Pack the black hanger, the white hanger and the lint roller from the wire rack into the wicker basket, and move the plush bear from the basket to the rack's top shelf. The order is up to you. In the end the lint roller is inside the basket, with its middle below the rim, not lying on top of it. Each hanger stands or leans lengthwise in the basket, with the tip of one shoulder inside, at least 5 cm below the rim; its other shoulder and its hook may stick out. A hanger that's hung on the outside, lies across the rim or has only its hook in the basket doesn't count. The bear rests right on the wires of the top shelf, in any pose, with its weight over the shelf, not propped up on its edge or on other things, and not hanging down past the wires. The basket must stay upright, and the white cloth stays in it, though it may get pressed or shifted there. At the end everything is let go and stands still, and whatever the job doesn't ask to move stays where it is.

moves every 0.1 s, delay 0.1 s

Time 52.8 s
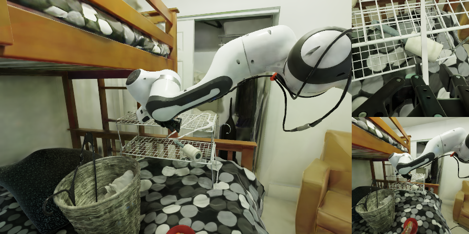C512 R499564445540570559585495448031e575498348

R499507511
R499508511
R498506510
R496505508502499502500
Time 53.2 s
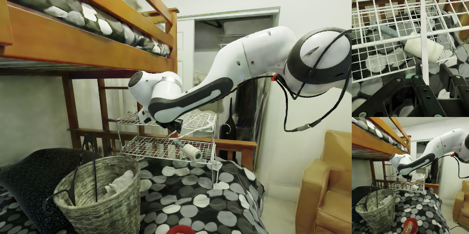C512 R500565447540570559585495448031e576498349

R495503506502499502500
R494502506503499502470
R494502505503499502470
R494502505503499501473
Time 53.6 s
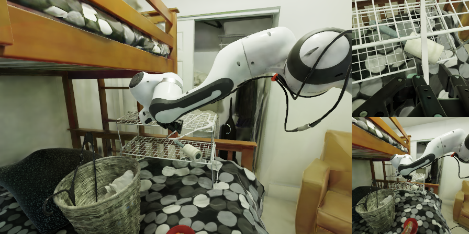C512 R500566447540570559585496448018e576498349

R496501505502499501483
R497500505502499500491
R497500504502500500491
R498500503501500500491
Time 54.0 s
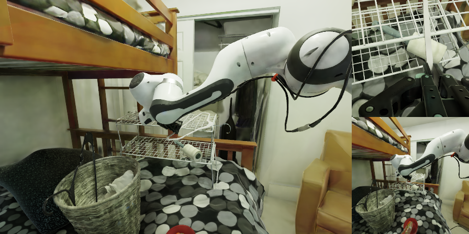C512 R499566448539569560586497448010e576498349

R498500502
R498500501
R498500501
R498500500
R498500500
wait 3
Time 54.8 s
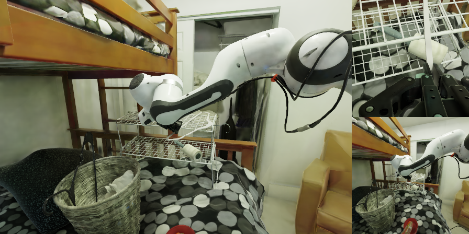C512 R499566448539569561586497448009e576498349

hold
hold
hold
hold
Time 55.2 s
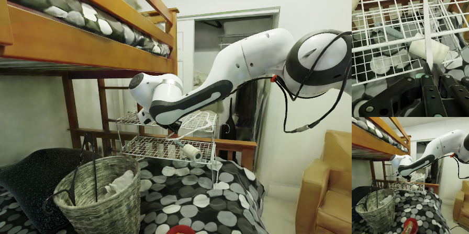C512 R498566449539569561586498448009e576498349

hold
R503485493499501501492
R504469486498501502492
R500451473495503507492
R498436460492505512492
R493430452490507517492
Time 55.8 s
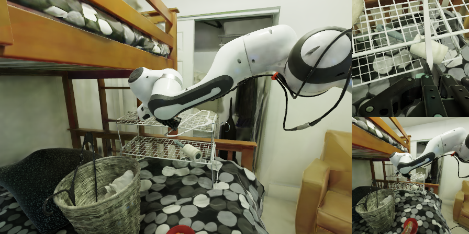C512 R497557445536572559584502446009e577496347

R490430449489508520492
R489435450489509522492
R487441452489510523492
R485444454490511524492
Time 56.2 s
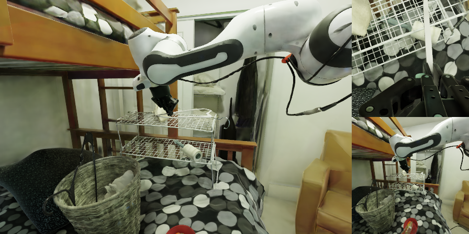C512 R492539433525583551579513440009e580490342

R483445456490512524492
R481444456490512524492
R478443456490511524492
R475445458489510524492
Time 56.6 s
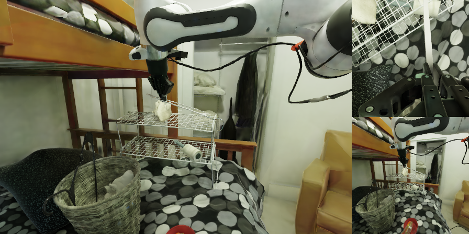C512 R483520420505591541565528429009e583486338

R473447460489510524492
R473453465488509524492
R472459470488508525492
R472465475488507525492
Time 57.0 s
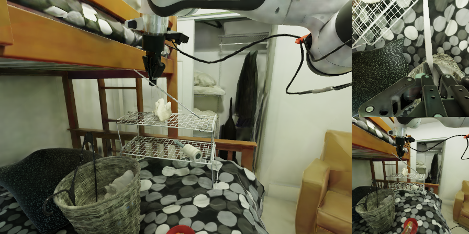C512 R475507411488594533551534421009e583485337

R473468479488507526492
R476472481488506526492
R479474480488506526492e527479483
R483478479489506525492e531476477
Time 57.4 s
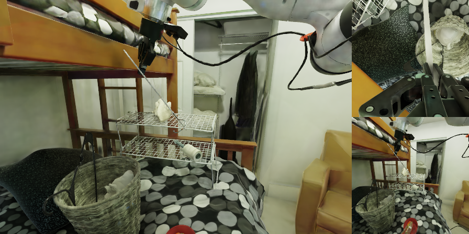C512 R464496406461590521535535413009e587483337

R487481478490506524492
R491484479490506523492
R494486480490506522492
R495491481490505522492
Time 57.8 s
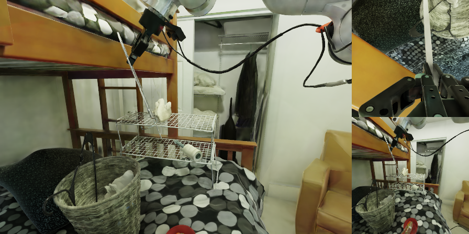C512 R457489402441580513524532408009e592479334

R496496482491503522492
R497507484491503522492
R499517487491503522492
R501534489490504520492
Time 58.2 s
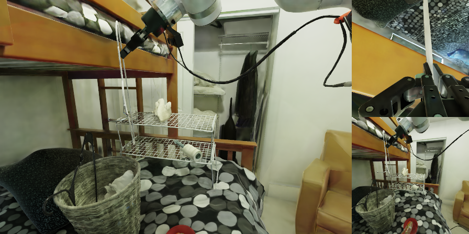C512 R452485397422563503516524404009e597475328

R503547492490505517492
R507546495493505511492
R504548498493505509492
R499547499492505508492
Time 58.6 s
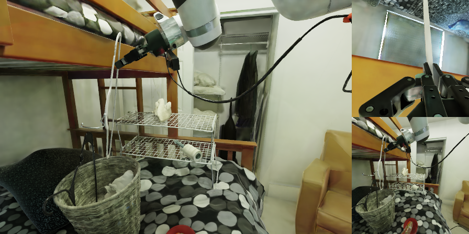C512 R449495394411545496511513401009e599474325

R495548500490504508492
R486548504490504505492
R480546508489503502492
R474543511489503500492
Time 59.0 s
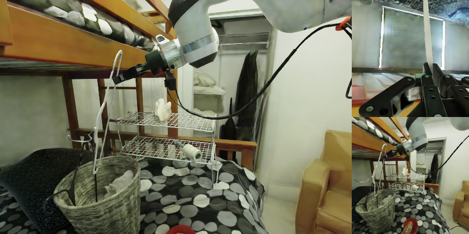C512 R446508394408540494508502400009e598475329

R477531509491503500492
R473527511492503497492
R471526514492504494492
R467528516491505491492
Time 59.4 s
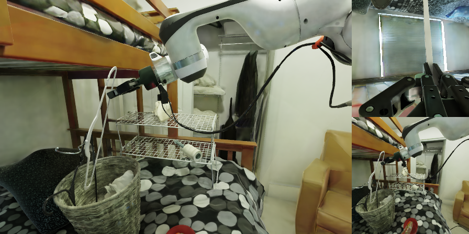C512 R440518396409541491507493400009e594480337

R472522514493504493492
R474526514493506493492
R477530515492507493492
R478535517492509491492
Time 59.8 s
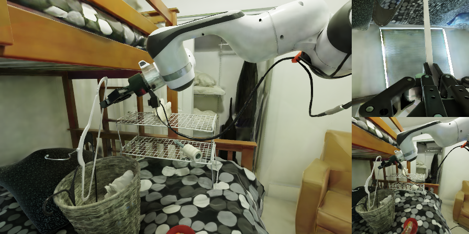C512 R431528399413549491501484401009e585487343

R482527513494507493492
R484529513494506494492
R485531514494506494492
R486536516494507493492
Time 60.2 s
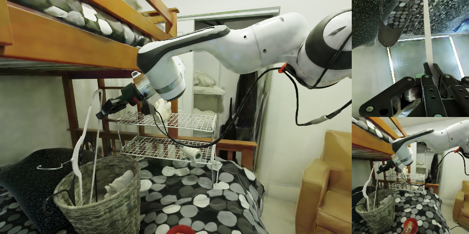C512 R426539402417555492494478403009e579493346

R489529513495505495492
R488530512495503495492
R487531514495502494492
R486534516494502493492
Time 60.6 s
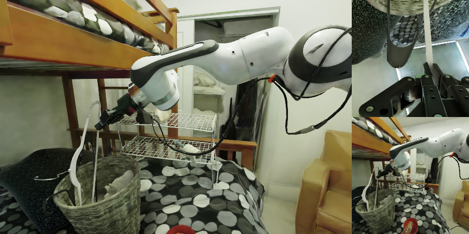C512 R423551405420560493489474404009e573500348

R488527514495501494492
R488524513495501495492
R489520512496501496492
R490516511496501496492
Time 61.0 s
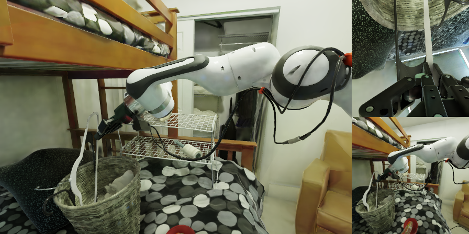C512 R419561408424564490487470406009e568508350

R492513511497501497492
R493510510497501497492
R495507508498501497492
R496506507498501498492
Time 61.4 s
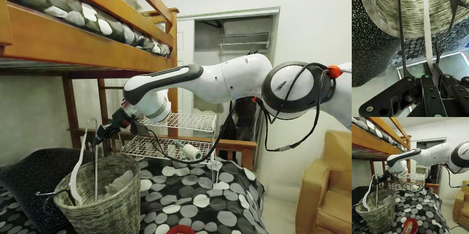C512 R417566410426566489486468406009e564514351

R496505506498501498492
R497505506498501498492
R497505506497501498492
R498503505498501498492
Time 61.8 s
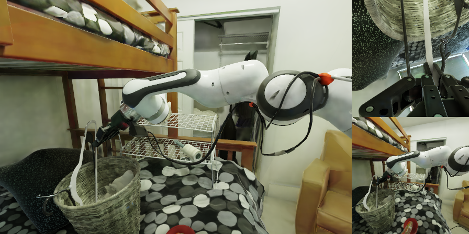C512 R416568411427567488485468406009e562517352

R499500504
R500498503
R501497502
R501496502
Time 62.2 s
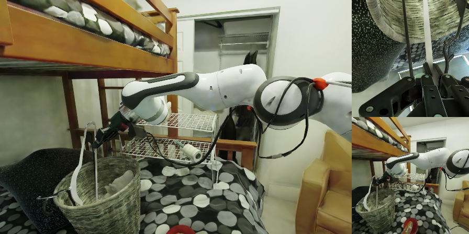C512 R415570411427568488485467407009e561520352

R501496502
R501497502
R501499502
hold
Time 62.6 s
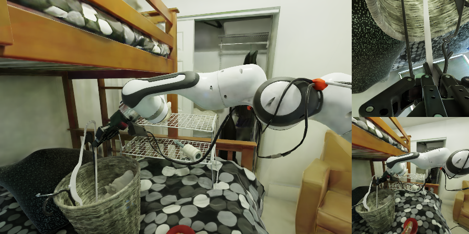C512 R416568412427568488484466407009e561520352

hold
hold
hold
hold
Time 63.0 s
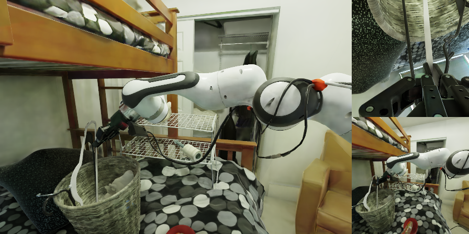C512 R416569412428568488484466407009e561521352

hold
R500500500500500500528
R500500500500500500528
R500500499500500500526
R500500499500500500516
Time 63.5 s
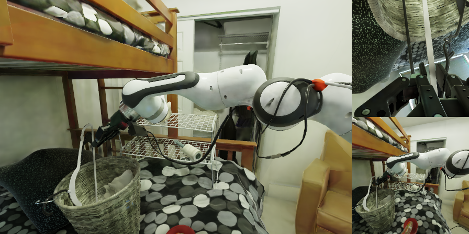C512 R416568412428568488484467407025e561521352

R500501499500500500506
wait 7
R510492501
R519483503
R534465505
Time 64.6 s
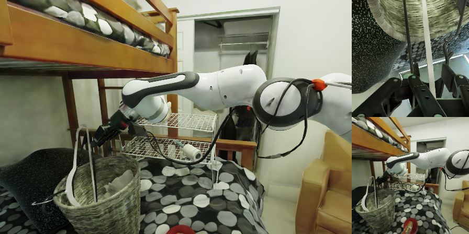C512 R416568412428568488484467407037e562520352

R546449506
R540456501
R530470494
R519489488499497499500
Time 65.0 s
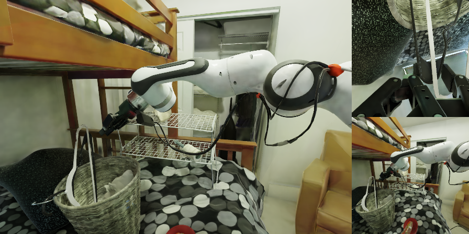C512 R425555417427568491482468407037e568511353

R510500485498497500500
R507503487498497500500
R506500490
R506497494
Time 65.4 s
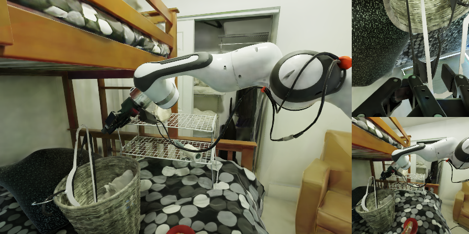C512 R427557415428568489483467407037e570507352

R505495497
R503496498
hold
hold
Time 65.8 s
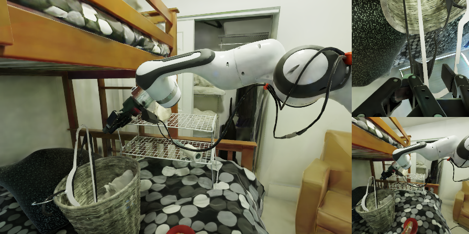C512 R428555414428568488484466407037e572505352

R498502500
R498502501
R498501502
R498500502
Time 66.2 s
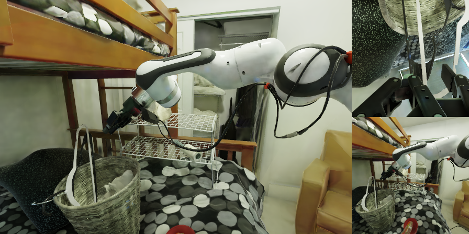C512 R428555413428568488484466407037e572505352

R498500502
R498500502
R498500502
R498500502
R498500502
R498500502
R498500502
R498500502
R498500502
R498500502
R498500502
R498500501
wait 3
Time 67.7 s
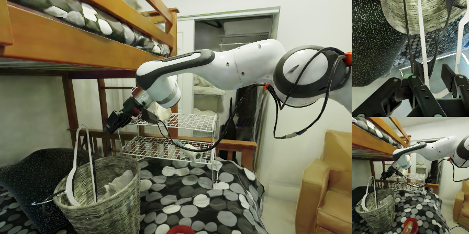C512 R428555414428568488484466407037e572505352

R513502501503503496507
R527505504506505493507
R542510509509508489516
R554513512510510485511
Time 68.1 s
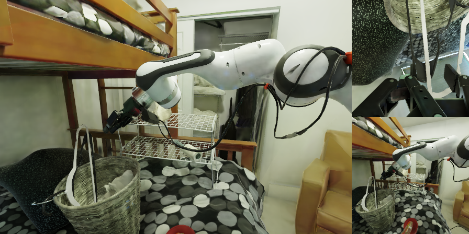C512 R430556416428569492481469407046e573503351

R559513511510511483508
R561514512510512483510
R562515513510513483510
R561516513510513484508
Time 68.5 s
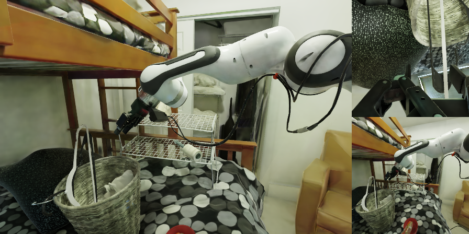C512 R440559421436577503471480406061e575497347

R562517513510513484510
R562516513510513485510
R561515512510513486507
R561515512510513487507
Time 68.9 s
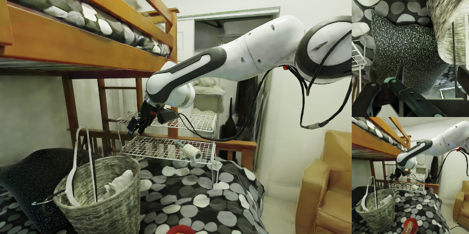C512 R455565428450584519458496409075e578491342

R561516511510513487508
R560516511510513488506
R561516510511513488505
R561516510511513489505
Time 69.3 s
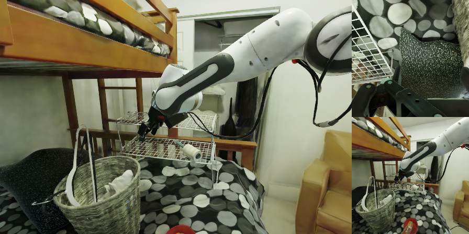C512 R468570433463587533449511415083e580488338

R560515509511513490500
R560515508511512491500
R560516508511512491500
R560516508511512492500
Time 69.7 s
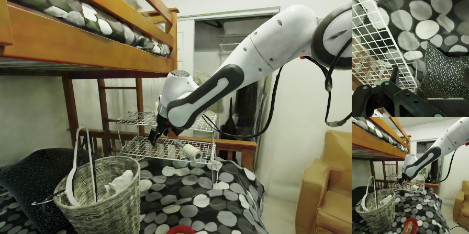C512 R479575438475585545443525422088e580486335

R559517508512512493500
R559517508512512494500
R559518507512511494500
R545512502508508497500
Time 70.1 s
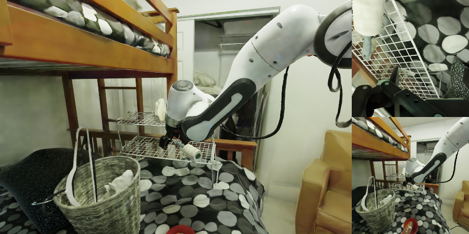C512 R493580443488580559438540432088e580484332

R544512503508508497500
R546513506509509497500
R549515508510509496500
R542515506508508497500e496499490
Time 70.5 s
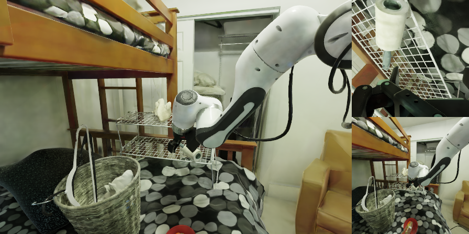C512 R504584446496574567436550441088e579484330

R537516507507507498500e493502492
R531515508506507498500
R528515508506506499500
R526515508505505499500
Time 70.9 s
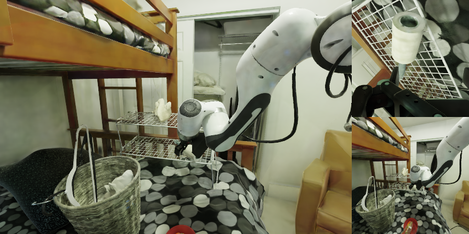C512 R512587449502568573435556449088e577485328

R524513507504505499500
R521511506503504499500
R520509505503504500500
R519508505503504500500
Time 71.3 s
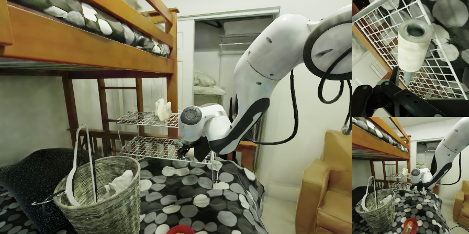C512 R516590451506565576434560454088e574487328

R519507505503504500500
R519508505503503499500
R517506504502503499500
R515505503
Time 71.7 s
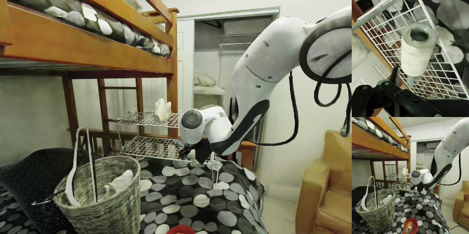C512 R518591452508563577434561457088e573488328

R513503501
R512502501
R512501501
R512501501
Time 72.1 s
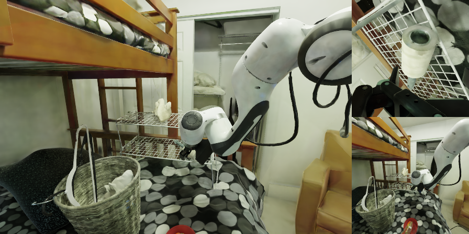C512 R518592452508563577434561457088e572488328

R511502501
R509502499
R506502498
R503501498
